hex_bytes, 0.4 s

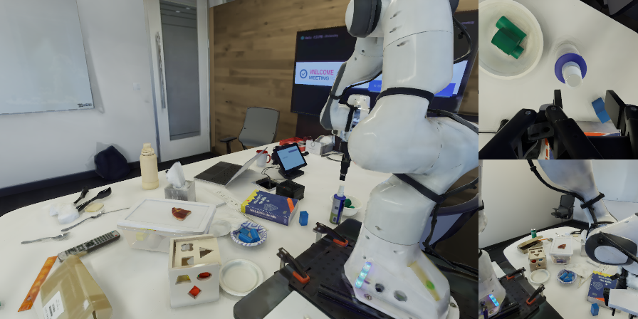R 469 419 971, 1 100 2, -44 2 -90, 48. Camera 659, 1 34 94, 100 -3 0

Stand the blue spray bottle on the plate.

84D7BF8167F581580A736
